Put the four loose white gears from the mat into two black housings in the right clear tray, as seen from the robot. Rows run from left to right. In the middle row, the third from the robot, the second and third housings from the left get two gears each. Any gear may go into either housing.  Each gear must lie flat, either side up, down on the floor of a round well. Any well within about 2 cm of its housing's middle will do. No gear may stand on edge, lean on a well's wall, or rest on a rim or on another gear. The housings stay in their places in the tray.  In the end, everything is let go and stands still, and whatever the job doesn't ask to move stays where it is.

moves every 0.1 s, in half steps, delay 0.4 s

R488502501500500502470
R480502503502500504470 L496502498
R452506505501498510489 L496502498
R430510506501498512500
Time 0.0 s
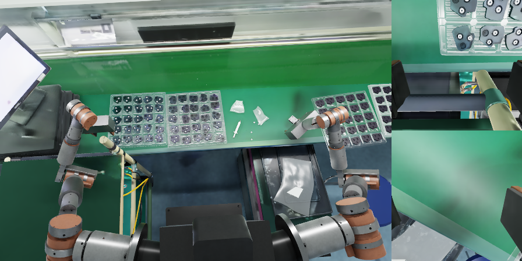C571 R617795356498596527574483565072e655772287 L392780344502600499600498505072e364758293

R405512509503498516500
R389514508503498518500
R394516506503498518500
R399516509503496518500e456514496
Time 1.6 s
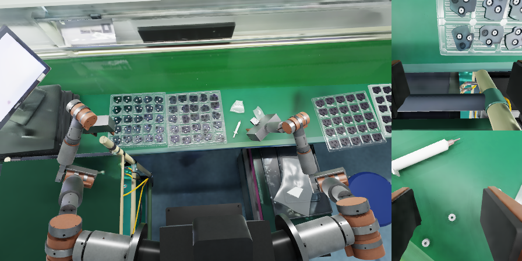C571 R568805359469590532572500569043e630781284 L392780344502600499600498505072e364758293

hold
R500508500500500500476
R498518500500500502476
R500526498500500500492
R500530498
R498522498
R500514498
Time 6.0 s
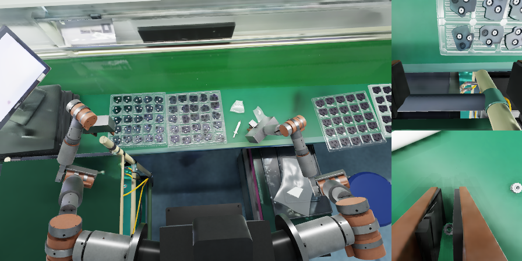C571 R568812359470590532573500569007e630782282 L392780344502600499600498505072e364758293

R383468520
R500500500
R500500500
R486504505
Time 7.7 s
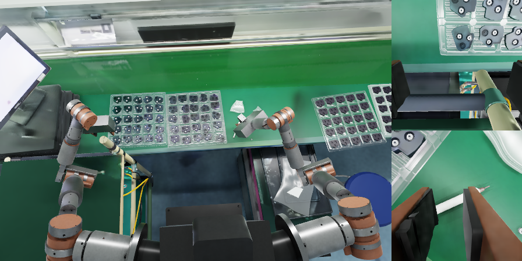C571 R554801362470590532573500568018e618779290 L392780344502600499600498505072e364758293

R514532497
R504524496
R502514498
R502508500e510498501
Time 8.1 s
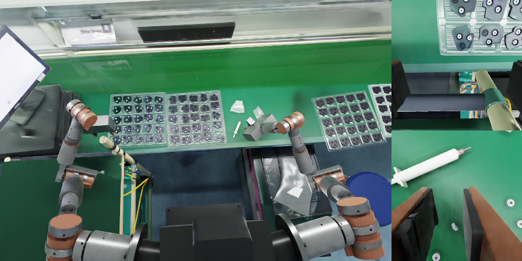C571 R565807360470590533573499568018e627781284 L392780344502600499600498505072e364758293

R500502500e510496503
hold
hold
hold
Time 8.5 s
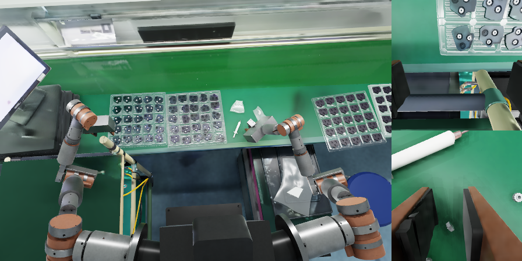C571 R566811359470590532573500568018e629782282 L392780344502600499600498505072e364758293

hold
R500500498500488502500
R498502498500478502500
R500502498498464500500
R498502496498450500500
R500500500500446500500
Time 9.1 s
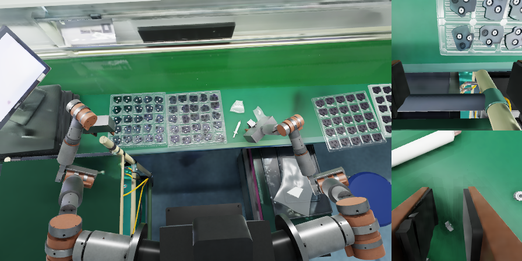C571 R566812359469590532572500570018e631781283 L392780344502600499600498505072e364758293

R500500500502448500500
R500500500500460500500
R502500500500474500500
R500500502500488500500
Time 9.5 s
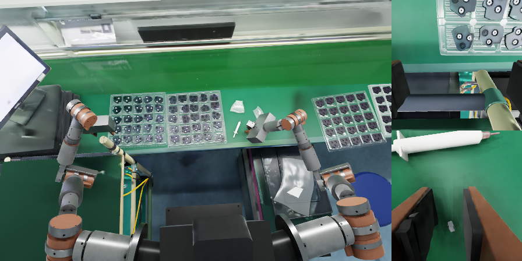C571 R565812358461590520546501589018e636778287 L392780344502600499600498505072e364758293

R500500500
hold
hold
hold
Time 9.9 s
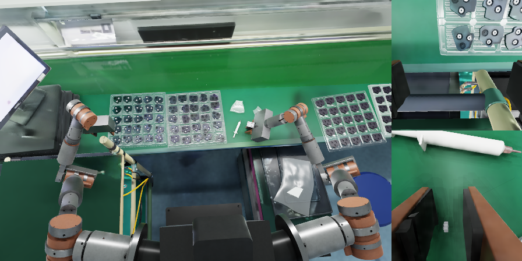C571 R565812358457590510522500598018e639774292 L392780344502600499600498505072e364758293

R500504500
R500508500
R500510500
R500508500
R500504504
R502500506
R502498506
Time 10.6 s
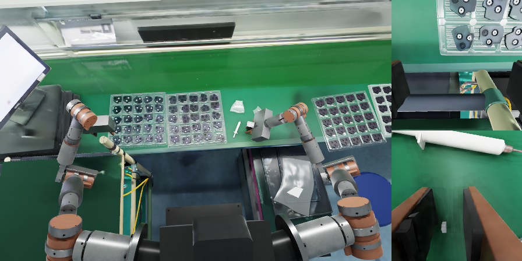C571 R565813358457590509521500598018e639774293 L392780344502600499600498505072e364758293

R502496508
R502496508
R502498506
R502498506
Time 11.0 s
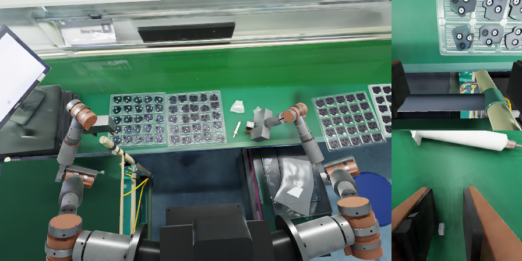C571 R565814359457590509521501598018e639774293 L392780344502600499600498505072e364758293

R500496506
R500494502
R500494500
R500496494
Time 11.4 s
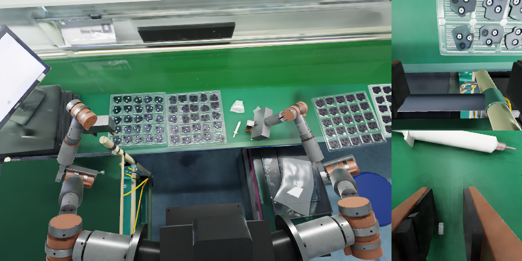C571 R565813360457590509521500598018e639773294 L392780344502600499600498505072e364758293

R499498488
R499500490
R500502492
R500500496
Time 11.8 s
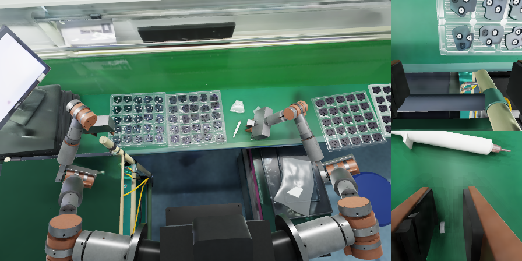C571 R565812361457590509521500598018e639773294 L392780344502600499600498505072e364758293

hold
hold
hold
R500504502
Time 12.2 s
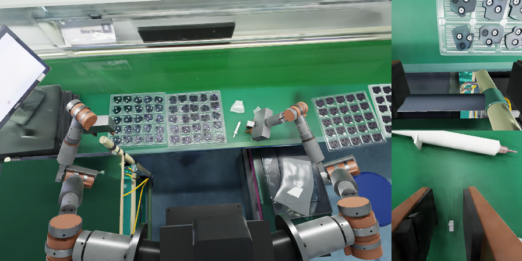C571 R565812359457590509521500598018e639773293 L392780344502600499600498505072e364758293

R500508506
R502508508
R501508510
R502504508
R500500506
R500498504
R500498504
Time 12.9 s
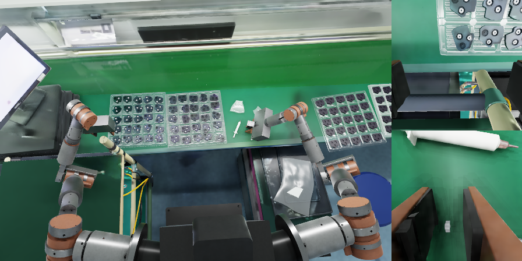C571 R565814360457590509521501598018e639773293 L392780344502600499600498505072e364758293

R500498504
R500496504
R500496502
R502498502
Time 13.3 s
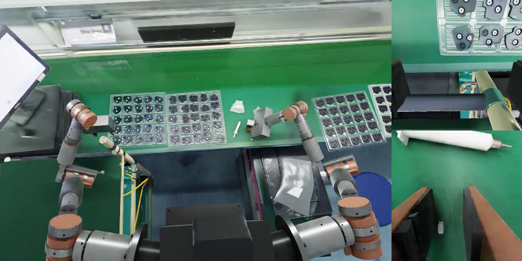C571 R565814361457590509521501598018e639773294 L392780344502600499600498505072e364758293

R502498504
R500496504
R500496504
R500498502
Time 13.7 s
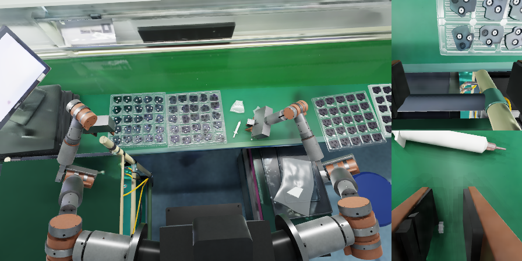C571 R565813362457590509521500598018e638773295 L392780344502600499600498505072e364758293

R500498502
R500496502
hold
hold
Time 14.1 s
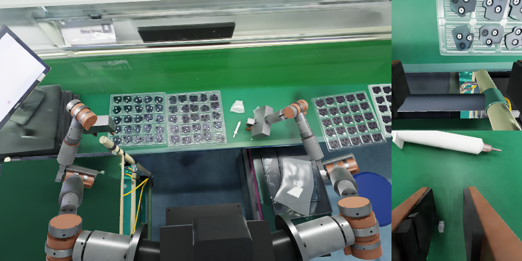C571 R566813363457590509521500598018e638773295 L392780344502600499600498505072e364758293

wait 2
R500496500
R500490502502502502500
R500486502502514506500
R502486502502524508500
R504492502505536512500
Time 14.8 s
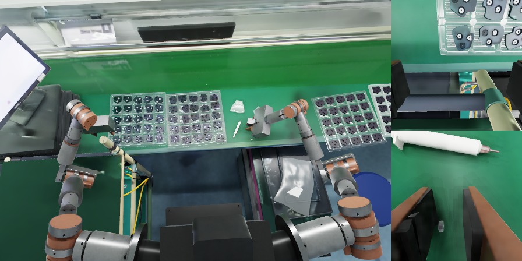C571 R566812363457590509521501598018e638773295 L392780344502600499600498505072e364758293

R504494502507548514500
R506500498509556517500
R504500498513560517500
R506504494515564517500
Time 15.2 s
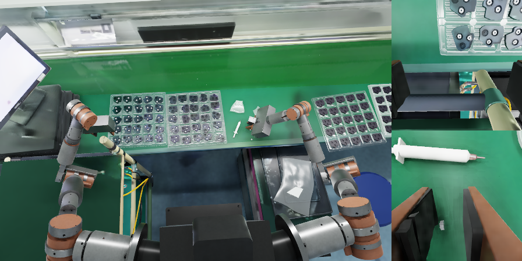C571 R566809364454587517535500594018e639775291 L392780344502600499600498505072e364758293

R506504494517566517500
R504506492519566513500
R503506490519566511500
R501506488520562509500
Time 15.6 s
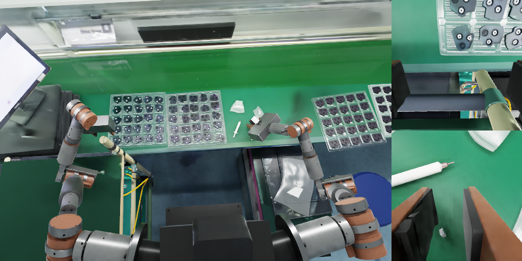C571 R567808365457578545572499570018e635784274 L392780344502600499600498505072e364758293

R501506488518558505500
R499508488514548503500
R497510490514542501500e403472447
R496508492510530501500e453484479
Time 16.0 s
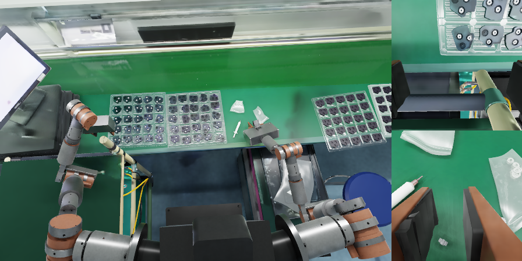C571 R570808365481565573597499525018e615790249 L392780344502600499600498505072e364758293

R498504496504516498500
R498500500502508500500
Re502500502
Re512504505
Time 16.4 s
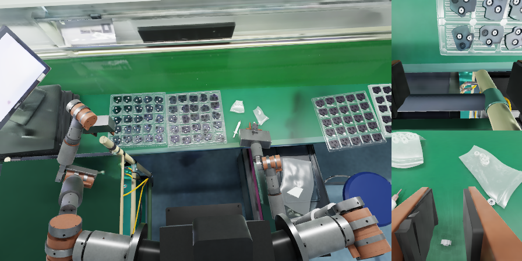C571 R570809364508555583599500490018e591787233 L392780344502600499600498505072e364758293

hold
hold
hold
R500506496
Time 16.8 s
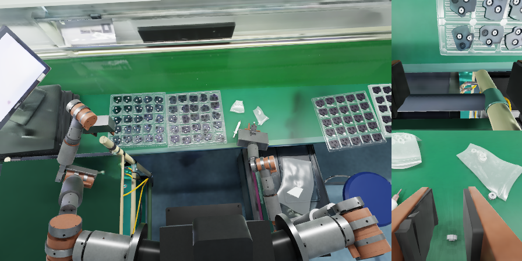C571 R570809363513554583599501484018e588786233 L392780344502600499600498505072e364758293

R500512494
R502512494e543514514
R500508496e553516523
R500500502
R500502502
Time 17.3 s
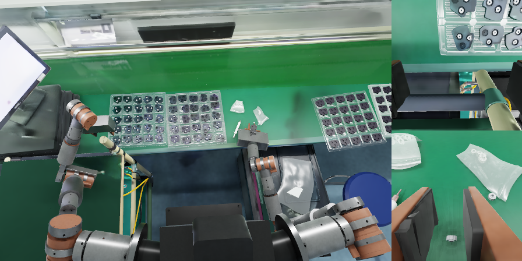C571 R570810363513554583599501484018e589786233 L392780344502600499600498505072e364758293

Re527506515
Re533508520
R502500502
hold
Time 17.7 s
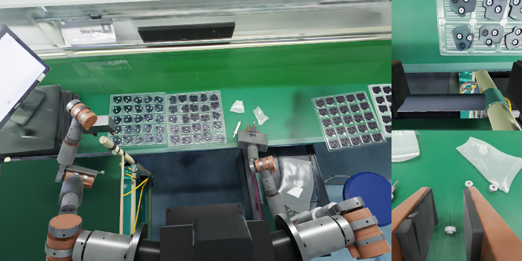C571 R570811362513554583599501484018e596788235 L392780344502600499600498505072e364758293

R500502500
Re525506517
R500504500e529506520
hold
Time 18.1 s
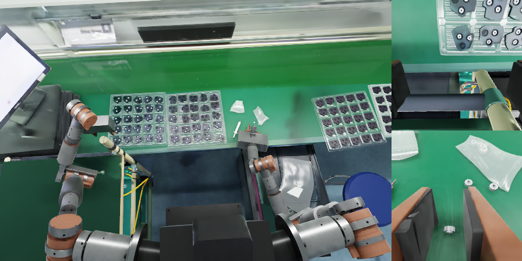C571 R570812362513554583599501484018e600789238 L392780344502600499600498505072e364758293

R500502500
hold
R502504500
R502504500e519502513
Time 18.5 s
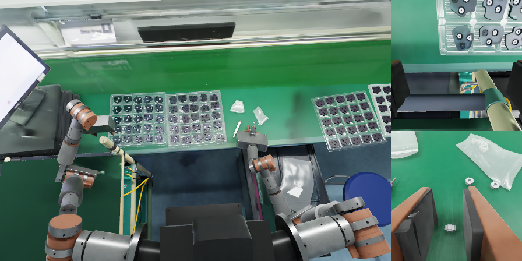C571 R570812362513554583599501484018e602789239 L392780344502600499600498505072e364758293

R500504500e521504513
hold
R502502500
R502504500
R502504500
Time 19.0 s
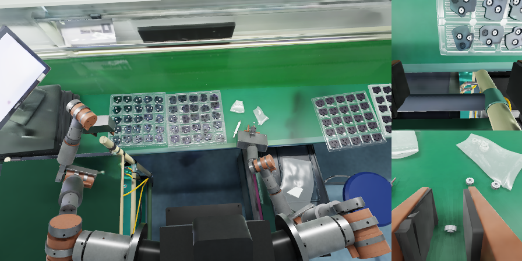C571 R570813362513554583599501484018e604790240 L392780344502600499600498505072e364758293

R500504500
R500504498
R500500500
hold
R500500498
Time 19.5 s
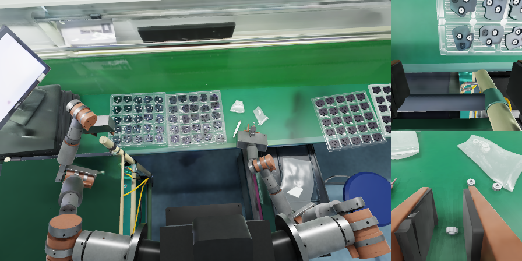C571 R569813363513554583599500485018e604790241 L392780344502600499600498505072e364758293

R502498496
hold
R502502500500500500488
R500504500500500500488
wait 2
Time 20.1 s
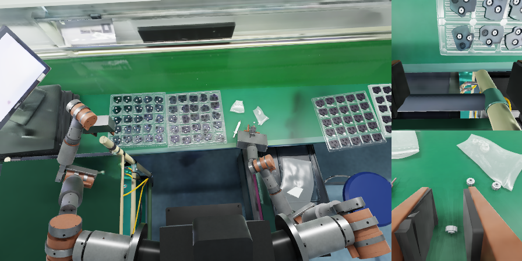C571 R569813362513554583599501484018e604790241 L392780344502600499600498505072e364758293

hold
hold
R502496500
R502490500498500500500
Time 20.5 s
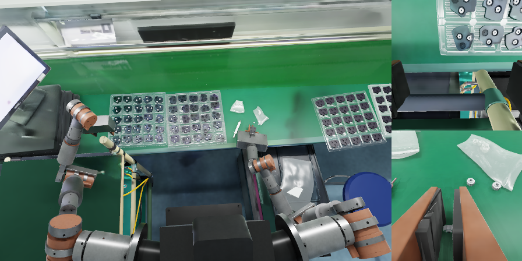C571 R569813362513554583599500485007e604790241 L392780344502600499600498505072e364758293

R502490502486500501500
R500492502476500505500
R500492508466500506500
R502496508456500508500e477490599
R499496512451502509500e474480615
R503496512449502509500
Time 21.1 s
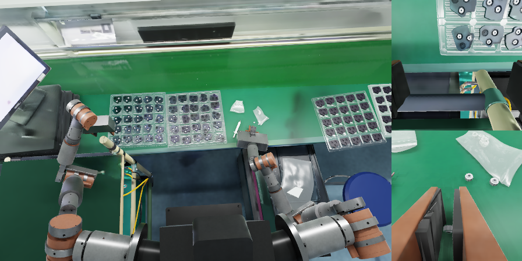C571 R570812361512561578599500485007e603789245 L392780344502600499600498505072e364758293

R501496512449502511500
R501500510449502509500
R502502508456500508500
R502500508460500508500e497456588
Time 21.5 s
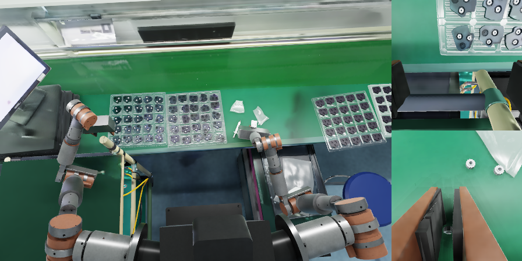C571 R570813362508585552599500485007e597786264 L392780344502600499600498505072e364758293

R504500506472502504500e505468564
R506498508484502501500
R504500502492502500500
R504498502
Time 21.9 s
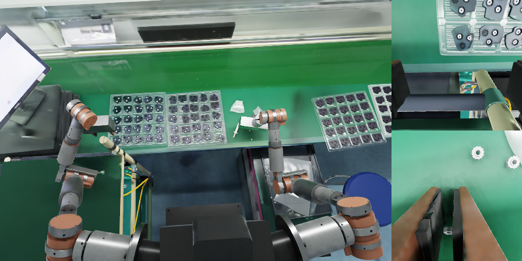C571 R569815362501598517599501485007e590778284 L392780344502600499600498505072e364758293

R504500500
R504500500
R506500500
R504498500
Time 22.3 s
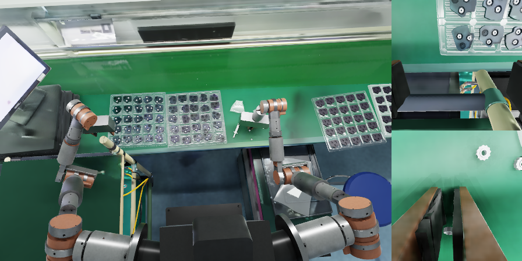C571 R569815363500600506599501485007e590774292 L392780344502600499600498505072e364758293

hold
hold
hold
R500500500500500500519
R500500500500500500519
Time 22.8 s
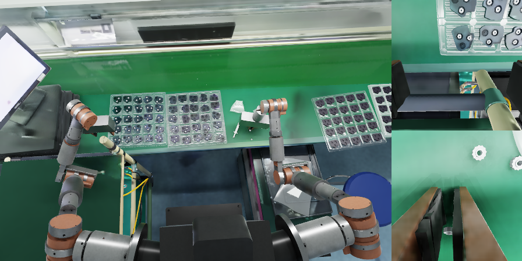C571 R570815363500600506599501484007e590774292 L392780344502600499600498505072e364758293

R500500500500500500506
hold
hold
hold
R500496500500496500500
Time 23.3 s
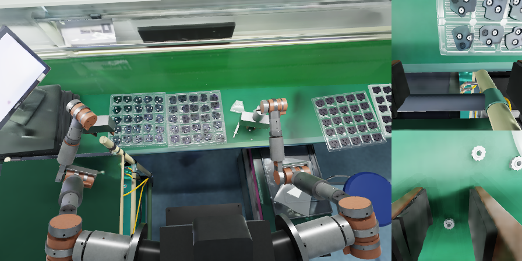C571 R570815363500600506599501484026e590774292 L392780344502600499600498505072e364758293

R500492500502494500500
R498488502506484500492
R498488502510474499492
R498490500516464499500
R496492500520456501500
R496498498522452503500
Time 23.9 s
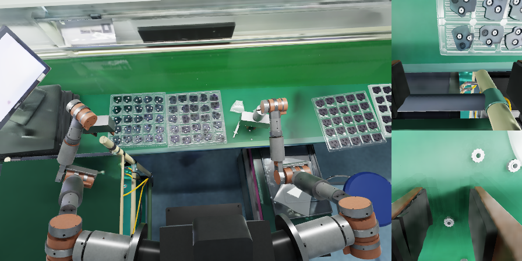C571 R570813363500600508599501488024e591774292 L392780344502600499600498505072e364758293

R496500496522448505500
R498504494520448505500
R500506494520450507500
R500506494518456509500
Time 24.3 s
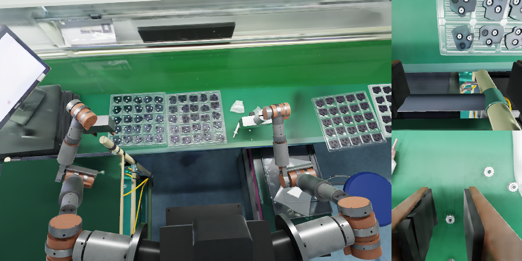C571 R568811364495598520598501518019e598778288 L392780344502600499600498505072e364758293

R502506494514462509500
R502506496508474506500
R504508496506484504500
R502504498504492502500e522500497
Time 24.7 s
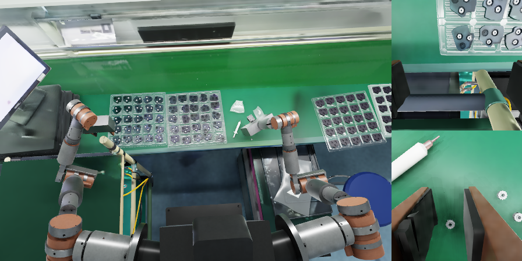C571 R567811363479593531584500555019e611783282 L392780344502600499600498505072e364758293

R502502498e512498503
hold
hold
hold
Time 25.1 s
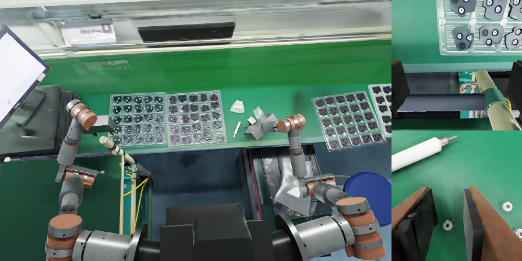C571 R567812363470590532573500569019e618784279 L392780344502600499600498505072e364758293

R498506500
R496510500
R498510498
R498508498
R498504498
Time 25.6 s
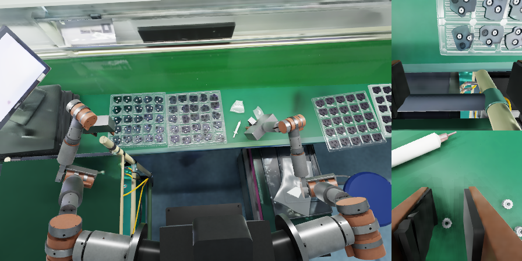C571 R567812362470590532573500569019e620784279 L392780344502600499600498505072e364758293

R500502500
R500504500
hold
hold
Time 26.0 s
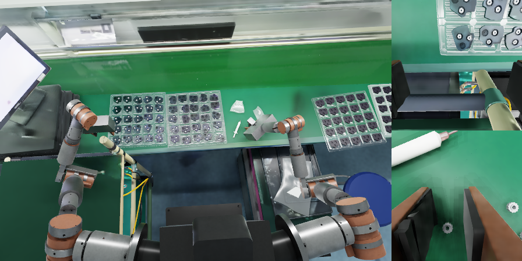C571 R566813363469590532573500569019e620785278 L392780344502600499600498505072e364758293

R500502500
R500504500
hold
R500502500
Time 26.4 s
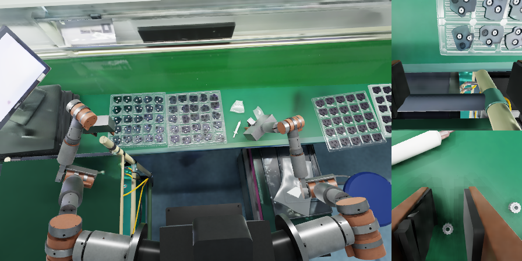C571 R566814363469590532573500569019e620785278 L392780344502600499600498505072e364758293

R500504500
hold
R500502500
R500504498
R500500500
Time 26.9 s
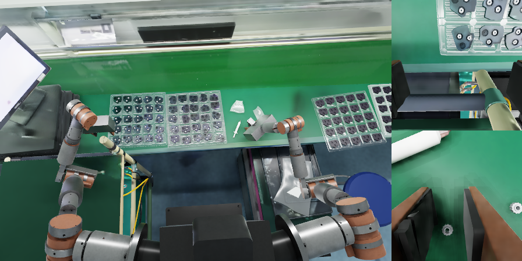C571 R566814363469590532573500569019e620785278 L392780344502600499600498505072e364758293

R500500500
R500500498
hold
R500502500500500500487
R500502500500500500487
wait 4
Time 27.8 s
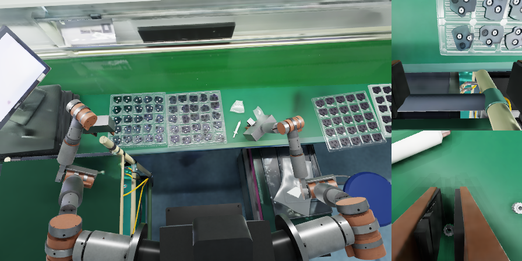C571 R566814362469589532572500569007e620785278 L392780344502600499600498505072e364758293

R500494500
R500488502
R498484502
R494482502
R492486504
R492490504
R496496502
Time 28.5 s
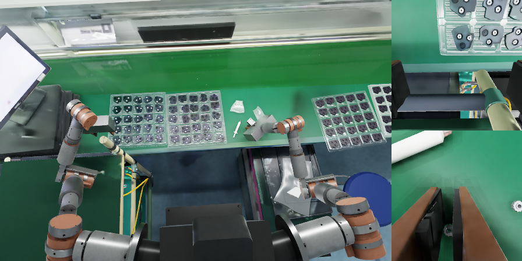C571 R566814362469590532572500569007e620785278 L392780344502600499600498505072e364758293

hold
hold
hold
R498488502
